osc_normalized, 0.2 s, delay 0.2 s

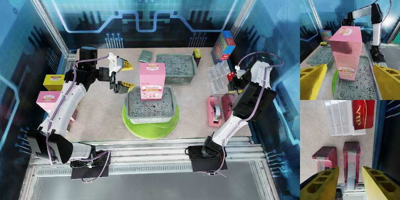R 298 -499 131, 5 1 -100, -11 -99 -1, 44. L 267 70 345, 5 -96 -26, -100 -5 0, 92. Camera -173 33 931, 48 -5 -87, -7 -100 2

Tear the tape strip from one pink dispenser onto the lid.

[-0.001, 0.000, -0.001, -0.005, 0.004, -0.005, 0.07, 0.000, 0.000, 0.000, 0.003, 0.003, 0.003, -0.97]
